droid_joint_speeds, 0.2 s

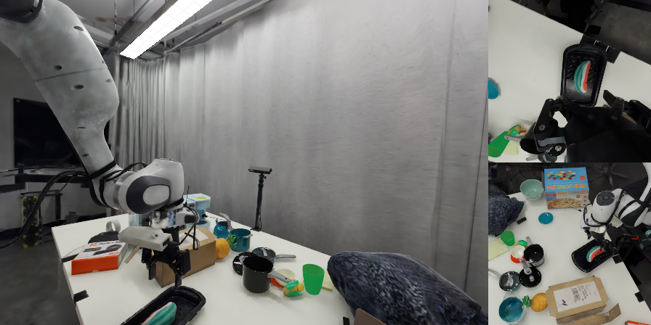R joints 14 5 2 -147 -1 151 -6, 431 123 127, -2 -1 -100, -38 92 0, 88. Camera 184 -404 496, 73 69 -4, 69 -72 3

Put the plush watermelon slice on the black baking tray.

[0.00, 0.00, 0.00, 0.00, 0.00, 0.00, 0.00, 0.00]
